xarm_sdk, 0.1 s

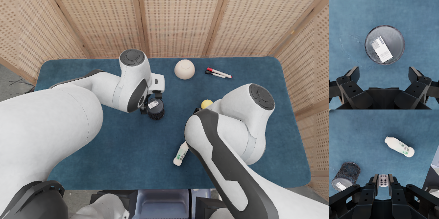R 345 -58 223, -5 34 -94, -99 -14 0, 17. L 475 143 141, 0 0 -100, -99 -13 0, 85. Camera 181 18 880, 34 5 -94, 11 -99 -1
right.set_servo_cartesian([344.6, -58.2, 222.7, 179.8, 20.2, -82.2])
right.set_gripper_position(166)
left.set_servo_cartesian([474.6, 142.8, 141.2, 180.0, -0.3, -82.4])
left.set_gripper_position(849)

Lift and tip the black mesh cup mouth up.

right.set_gripper_position(0)
left.set_servo_cartesian([473.9, 141.0, 124.2, 180.0, -0.2, -82.6])
